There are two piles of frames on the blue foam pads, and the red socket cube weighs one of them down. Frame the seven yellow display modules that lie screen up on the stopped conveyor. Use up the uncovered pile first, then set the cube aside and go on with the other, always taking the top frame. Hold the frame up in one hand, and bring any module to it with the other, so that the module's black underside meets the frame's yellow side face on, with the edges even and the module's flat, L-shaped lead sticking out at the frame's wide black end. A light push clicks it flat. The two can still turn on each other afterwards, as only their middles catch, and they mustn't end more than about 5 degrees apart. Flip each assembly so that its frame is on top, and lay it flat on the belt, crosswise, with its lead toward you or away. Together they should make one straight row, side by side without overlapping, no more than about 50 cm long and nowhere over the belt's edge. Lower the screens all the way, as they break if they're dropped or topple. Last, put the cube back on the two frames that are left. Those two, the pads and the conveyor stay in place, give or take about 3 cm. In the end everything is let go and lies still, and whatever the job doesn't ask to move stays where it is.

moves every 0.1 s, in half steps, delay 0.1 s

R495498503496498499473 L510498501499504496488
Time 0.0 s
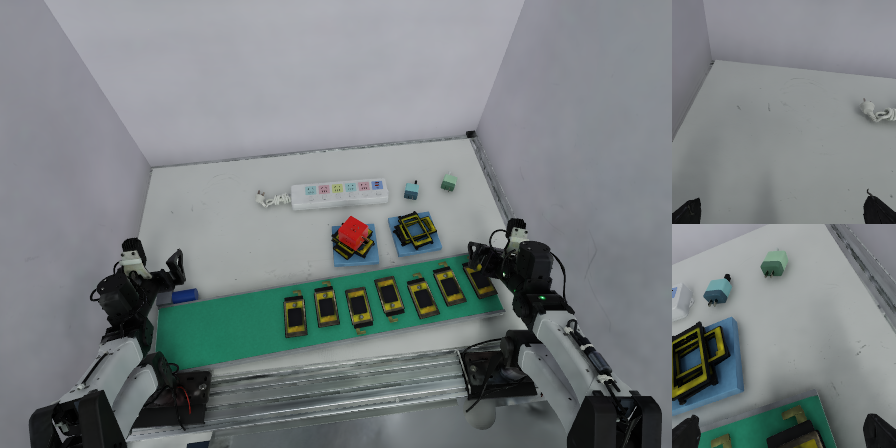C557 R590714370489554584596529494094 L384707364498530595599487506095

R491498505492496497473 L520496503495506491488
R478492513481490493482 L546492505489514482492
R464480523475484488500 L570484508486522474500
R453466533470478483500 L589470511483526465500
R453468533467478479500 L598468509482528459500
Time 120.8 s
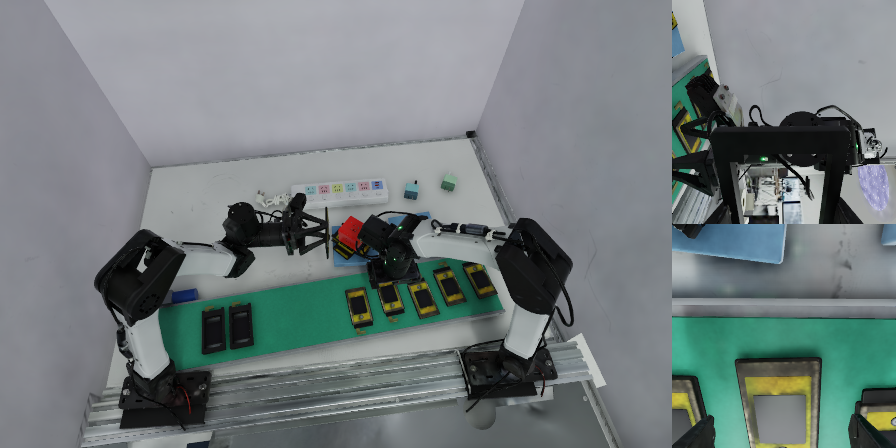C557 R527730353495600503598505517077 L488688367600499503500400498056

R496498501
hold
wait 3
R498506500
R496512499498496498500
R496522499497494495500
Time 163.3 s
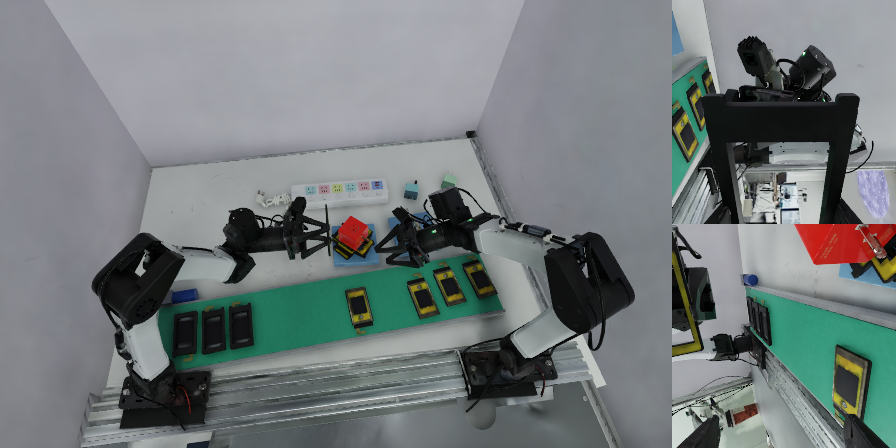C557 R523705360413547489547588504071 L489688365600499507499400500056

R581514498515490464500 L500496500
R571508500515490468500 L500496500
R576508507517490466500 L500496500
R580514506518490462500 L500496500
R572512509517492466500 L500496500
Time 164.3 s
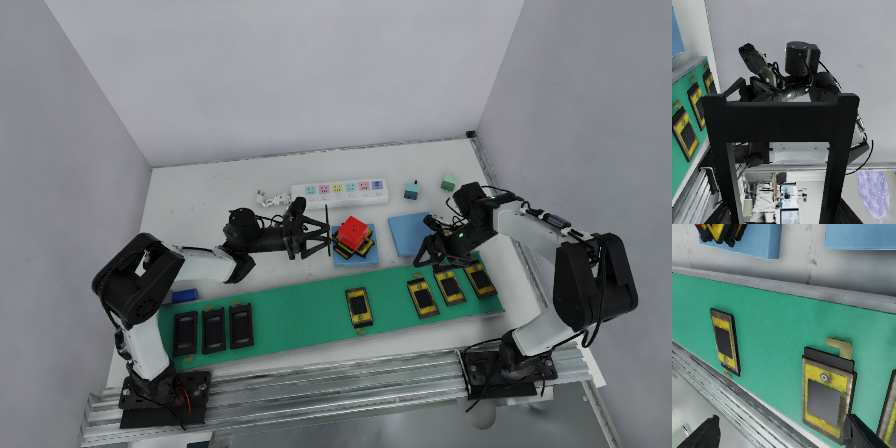C557 R550717358443581487579559517071 L489688365600499507499400500056

R574514517515494464500 L500496500
R581516516516494462500
R584520517516494460500 L500496500
R579516516515494464500
R585520513514494460500
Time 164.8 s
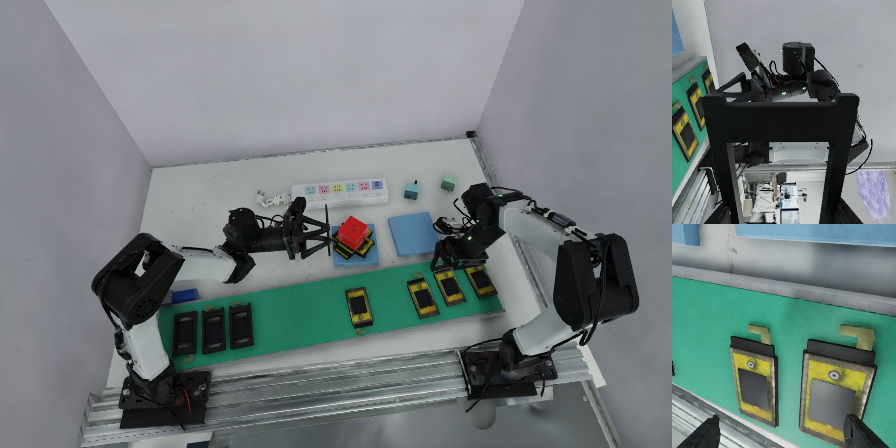C557 R562721359461591490588541523071 L489688365600499507499400500056

R586524507512494459500
R582524504512496461500
R576520507511498465500
R565514512513498470500
R555508514514498474500
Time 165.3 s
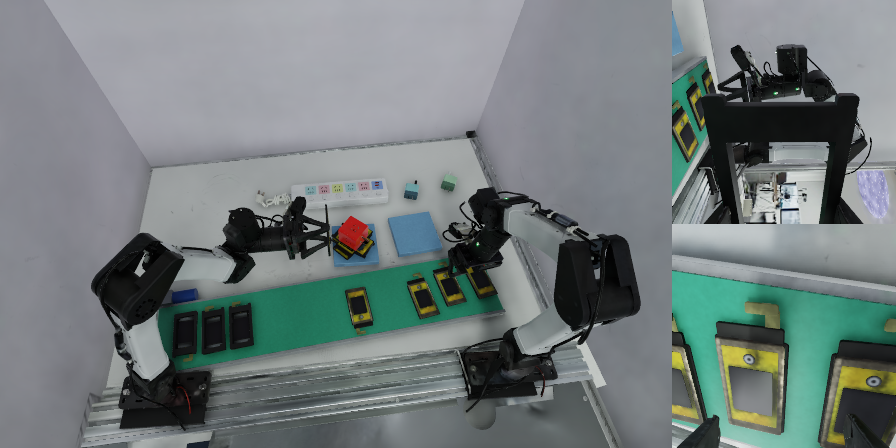C557 R575727358482598491594520528071 L489688365600499507499400500056

R548506515513498478500
R540504518513500482500
R536502519512500486500
R532502519512500488500
R530502517512500488500
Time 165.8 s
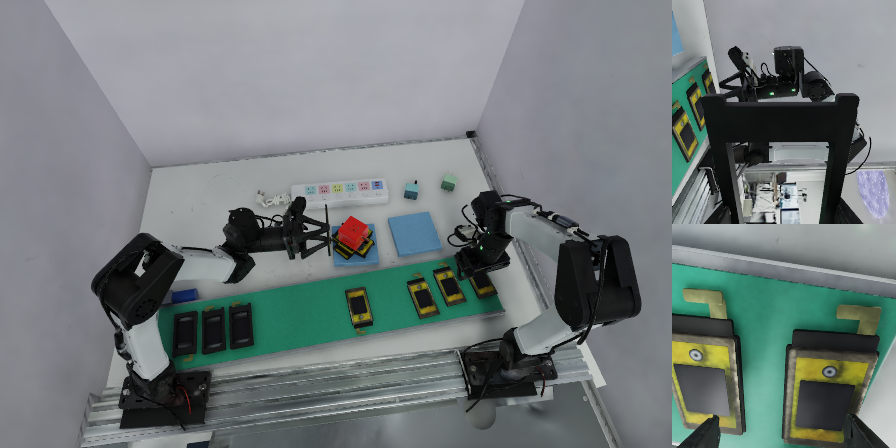C557 R582729358493599492595509531071 L489688365600499507499400500056

R530502515512502488500
R526500516512502490500
R522496517511502492500
R515494518511502496500
R511494518511504496500
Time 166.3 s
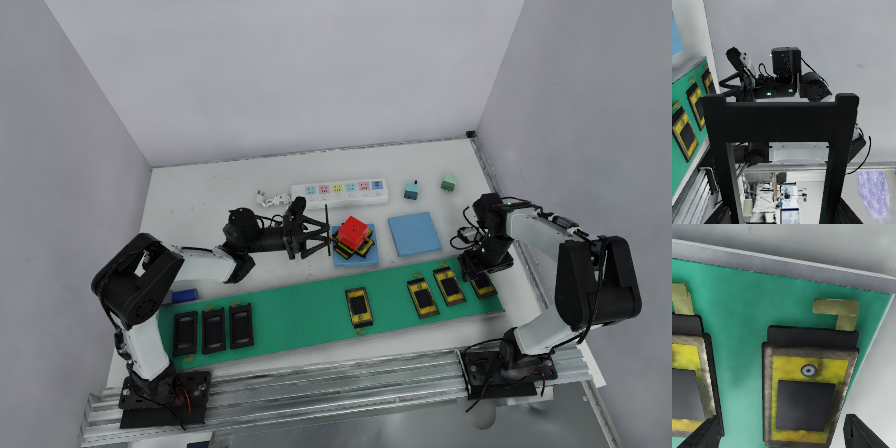C557 R585730358498600493595504532071 L489688365600499507499400500056

R510494516510504498500
R510494516509504497500
R508494513508504499500
R507494509506504499500
R503496507
